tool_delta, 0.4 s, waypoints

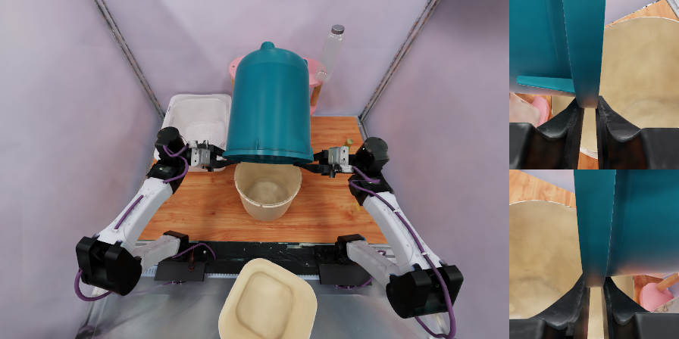R 127 527 334, -100 0 7, 6 -47 88, 11. L -65 530 349, 100 1 -6, -6 46 -89, 11. Camera 859, -1 86 51, 100 2 0

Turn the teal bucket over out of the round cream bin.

R444540502500499426489 L444462500500502574489
